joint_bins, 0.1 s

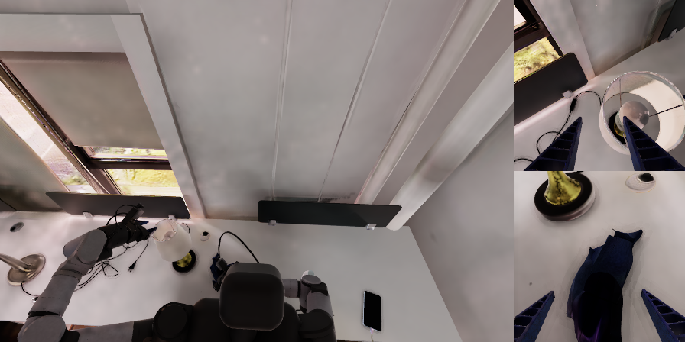R joints -49 -19 72 -100 163 -53 134, 317 165 55, 38 61 -69, 79 -61 -10, 103. L joints 97 91 98 -101 -37 -46 -38, 396 447 400, 68 -31 -67, -49 -86 -10, 51. Camera -79 -41 1293, 68 3 -73, 5 -100 0

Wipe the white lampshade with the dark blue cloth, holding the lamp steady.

128 129 128 131 128 130 128 255 128 130 127 128 128 130 128 126
